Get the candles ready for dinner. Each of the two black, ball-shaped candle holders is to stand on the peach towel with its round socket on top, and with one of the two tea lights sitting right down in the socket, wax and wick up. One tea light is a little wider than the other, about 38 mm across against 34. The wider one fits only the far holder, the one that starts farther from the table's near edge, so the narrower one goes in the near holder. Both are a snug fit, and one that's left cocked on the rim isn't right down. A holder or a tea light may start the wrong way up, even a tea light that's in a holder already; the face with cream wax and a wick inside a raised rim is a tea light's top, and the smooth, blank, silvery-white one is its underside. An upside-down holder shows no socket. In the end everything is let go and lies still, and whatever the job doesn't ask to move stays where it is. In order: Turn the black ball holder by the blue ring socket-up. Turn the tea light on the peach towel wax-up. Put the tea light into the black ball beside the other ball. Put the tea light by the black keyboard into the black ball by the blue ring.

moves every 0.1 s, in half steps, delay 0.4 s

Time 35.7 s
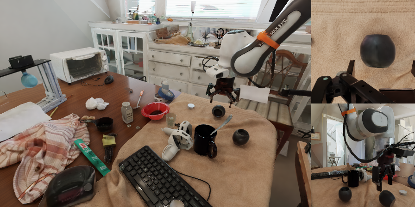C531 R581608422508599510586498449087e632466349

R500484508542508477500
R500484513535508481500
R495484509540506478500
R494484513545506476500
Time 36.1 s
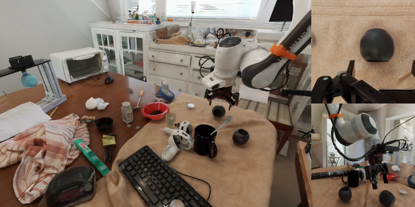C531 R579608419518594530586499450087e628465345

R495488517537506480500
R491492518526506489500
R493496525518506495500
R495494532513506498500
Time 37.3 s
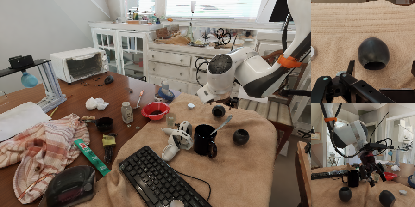C531 R579605418534577554585499447087e622466342

hold
hold
hold
hold
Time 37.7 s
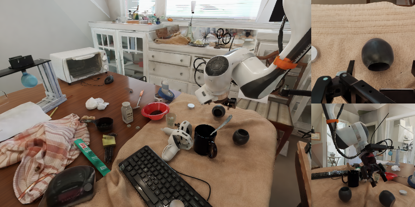C531 R578606420535576555585500447087e620467342

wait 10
R511508512495498503500
R519520527492496506500
R519536535492496506500
R515550536493496504500
R509564532493496502500
R502576528493496502500
R497572526
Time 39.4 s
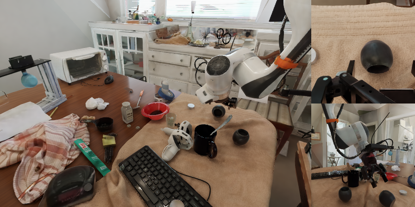C531 R579606421534577554585500447087e621467343

R494566527
R491550524
R491538518
R489528516
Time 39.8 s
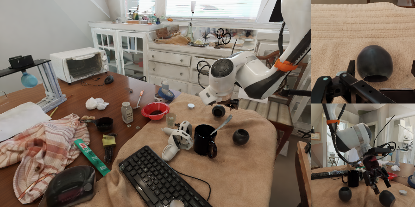C531 R583612424533578553586499448087e620469346

R488524513
R488522513
R488522513
R488522513
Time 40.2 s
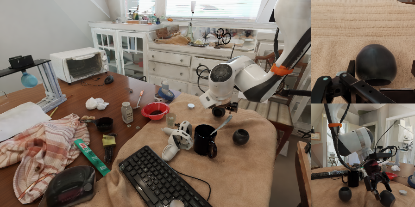C531 R584616425533578553586498449087e618471349

R488522513
R492520514499502504460
R495516511499502502460
R496510507500500500460
R498504501500500500460
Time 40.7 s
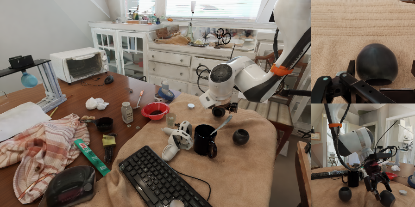C531 R584616425533578553586499449087e617472349

R499500498500500500460
R499500498500500500460
R499498498500500500460
R499498498
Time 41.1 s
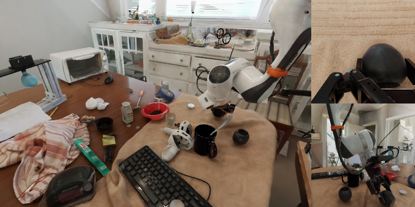C531 R583619427532579552586499448067e616473351

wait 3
R499490496487500509490
R499480496472500517490
R500476494460500524490
R502470492455498526490
R507468492455498526490
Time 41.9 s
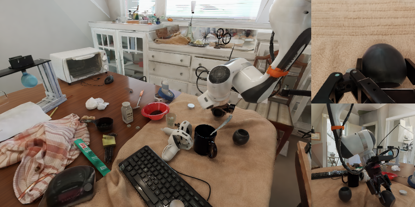C531 R583619427532579552586500448067e617473351

R508468488455496526490
R509472484453494526490
R508476481455494526490
R508480481454494528490
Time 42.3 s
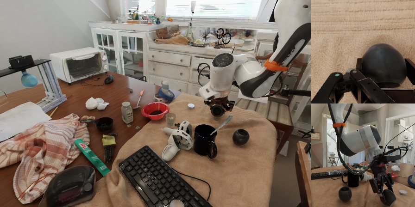C531 R581618428523590537585500447067e622472353

R504482485454494528490
R504484487455492526490
R501488488453492526490
R495492488450492527490
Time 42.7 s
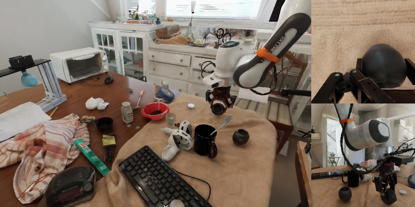C531 R582617428509599514584500446067e629471357

R491496489450492529490
R486500490449494531490
R482500489449494533490
R480502490448494535490
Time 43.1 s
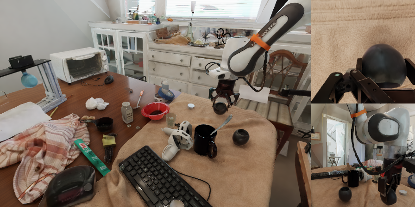C531 R583616427496600493584500446067e637472361

R476500489448494537490
R476502491449494539490
R473502492449494539490
R473502494461494532490
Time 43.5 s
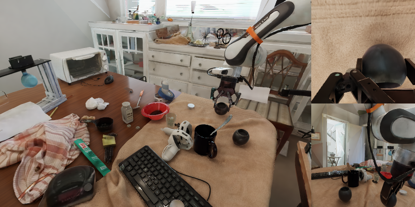C531 R585617426484594471584498446067e642477368

R472502496476494524490
R471494493486494519490
R471496492492494514490
R472500490494496513490
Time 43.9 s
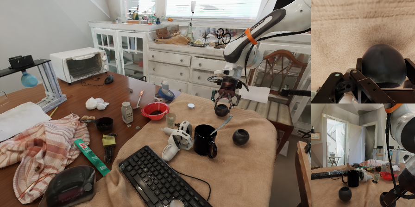C531 R585619426473583451584496446067e647486377

R477500487492496512490
R479500487493496510490
R479500487493496510490
R479500487495496511490
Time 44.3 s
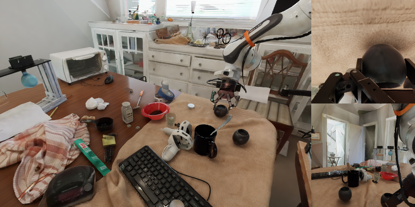C531 R584620426469579447584497447067e649490381

R479498487495496511490
R479498487495496511490
R479498487495496511490
R479498487495496511490
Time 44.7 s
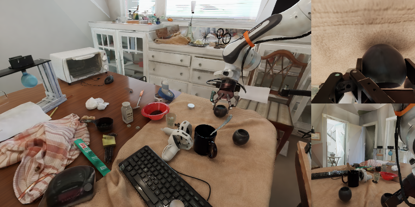C531 R584621426469578446585497447067e649491381

R490500493495496511490
R501500498495496511490
R501500498495496511521
R501500498495496511521
R499500498495496511521
R497498495495496511515
R493494494495494509506
R492490493495494509500
R492488491496496507500
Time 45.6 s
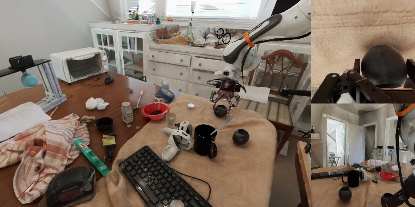C531 R585621427468578446584497446077e649491382

R493488494496496505500
R495492494
R499496498
hold
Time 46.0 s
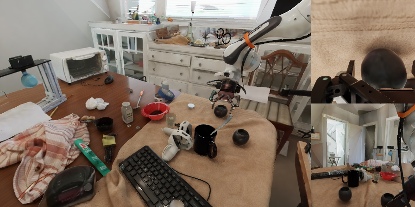C531 R585622427467577445585499447088e649493383

hold
R503488503514504489500
R505474510525506478500
R510460515538508469500
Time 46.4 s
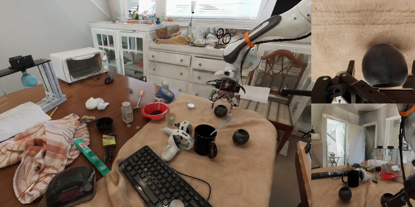C531 R584620427466575444586500448088e649493383

R518448511545510461500
R526442505548510456500
R528444504551512454500
R517452505550512456500
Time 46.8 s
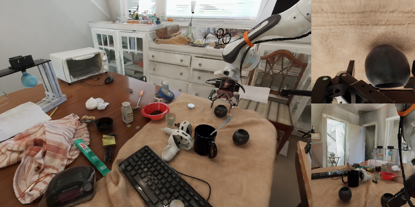C531 R583620428468578447585500448088e648490381

R504460507550512456500
R480470513550514458500
R456480521551514461500
R437488523547512466478
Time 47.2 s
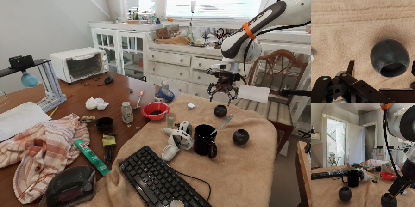C531 R583613432481592466583497444088e641480372

R426496526544512471478
R429498529538510476481
R422504538538510478490
R418512545538510478500
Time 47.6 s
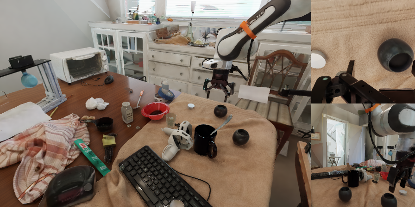C531 R578608435500599488579492440087e634475363

R425516543533510479500
R429520537534510477500
R437522536534510477500
R444520536531510478500
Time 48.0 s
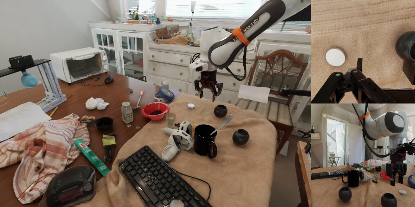C531 R567607437513599506577493436066e624476361

R461518528523508484500
R469520526525508485500
R478520527528508483500
R479522523528508483500
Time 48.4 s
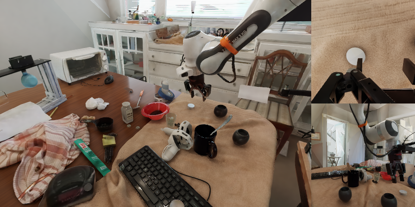C531 R556608441525595519574494433066e614481360

R476522518525506485500
R481522515525506486500
R489524516527506485500
R494526515527506485500
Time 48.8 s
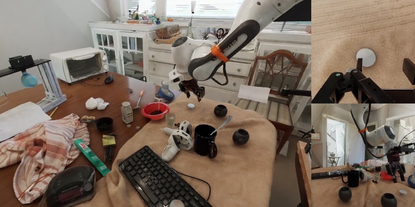C531 R552609443534590528572495430066e607486360

R496528513528506483500
R495524511522504490500
R493518510516502494500
R495512511511502499500
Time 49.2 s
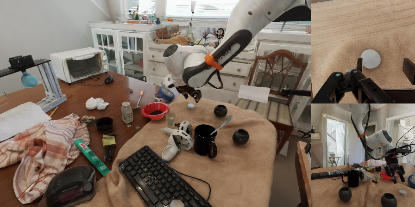C531 R550611444542584536570495428066e601491359

R499506512510502501500
R499506510508500500500
R498508506508500502500
R498510501
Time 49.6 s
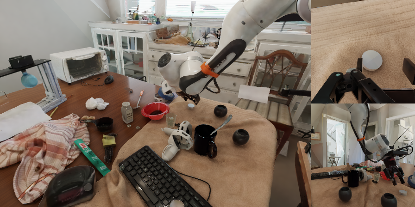C531 R550614444547578541568496427066e597494357

R496510499
R497508497
R496506499
hold
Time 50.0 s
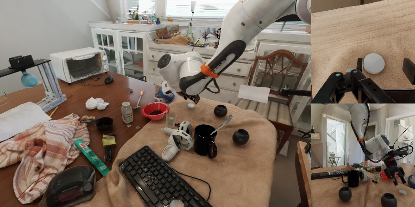C531 R550614446548577543568498427066e597495357

hold
hold
hold
hold
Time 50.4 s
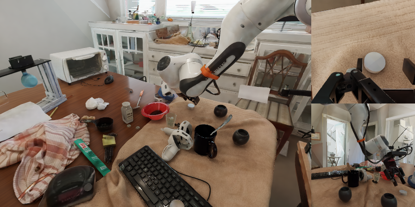C531 R550614445548576544568499427066e596495357

hold
hold
hold
hold
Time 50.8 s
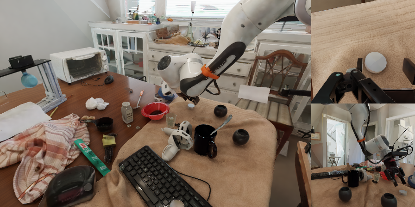C531 R550615446547577543568500427066e597495358

R503498497
hold
R501516511
R499532525
R502542530
R504548530
R502542528
R499532525
R496518520
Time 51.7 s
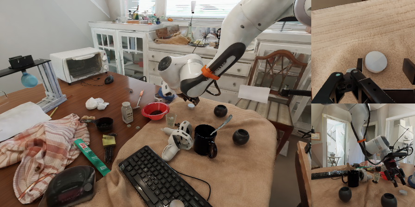C531 R550617446547577543568500427066e597496359

R496506515
R496500513
R494500513
R494500513
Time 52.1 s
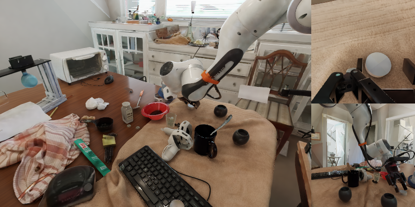C531 R552623448547578543568499427066e596499361

R494500513
R494500513
R494500513
R495500511502500499460
R495502509502500499460
R497504503502500499460
R498502501501500498460
R498500499501500498460
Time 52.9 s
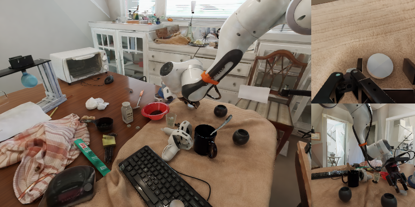C531 R552623449547577543568499427064e596500361

R501498498501500498465
R503498497501502498465
R503498497500502500465
R503498497
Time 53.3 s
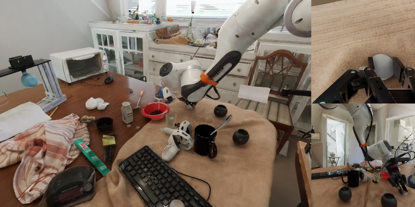C531 R551623450547577544568500427035e595501361

R503498497
R503498497
R503498497
R505486497490504512490
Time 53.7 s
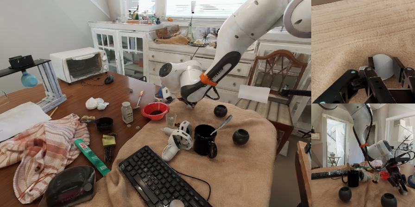C531 R551623450547577544569500427034e596501361

R505476497480506525490
R503470497472508538490
R504464495466504546490
R507466490463502548490
R507470483463502548490
R504478478463502548490
R501486475465500550490
R499490477466500551490
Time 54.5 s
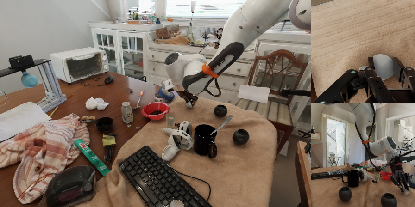C531 R551621452536587533564503423034e601498365

R498492479467500549490
R499492481469500549490
R496490484471500550490
R496490486471502550490
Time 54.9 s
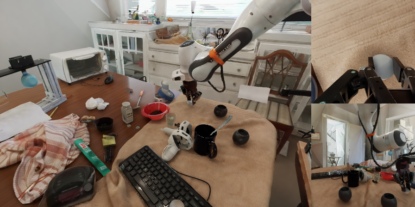C531 R551620452517597516560503420034e612493370

R495492490473502550490
R492496493473502550490
R488500497475504551490
R488502499475504551490
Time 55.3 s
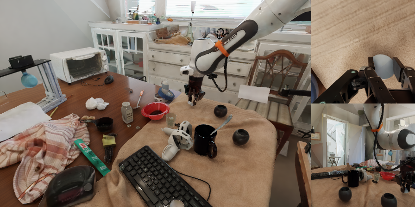C531 R552620450495600499556502417034e623493376

R487500500475504551490
R487498502473504550490
R484496504472504552490
R483492508472504552490
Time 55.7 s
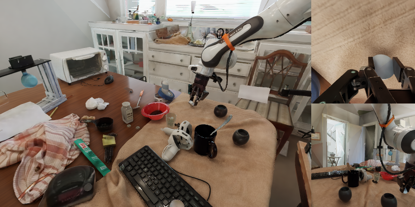C531 R553620449473595484552501415034e634495382

R483492510472504552490
R484494512482502541490
R483498514492502529490
R484496512499500518490
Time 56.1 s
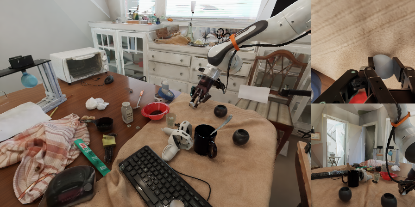C531 R553622447452583472548499412034e644502387

R485498510503498511490
R487502509504498509490
R491502510504498507490
R493502508504498507490
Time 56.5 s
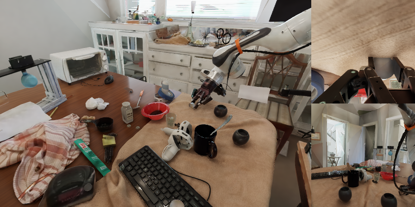C531 R552624447439571465546496411034e652510391

R493500508504498507490
R493500508505498506490
R493500508505498506490
R493500508505498506490
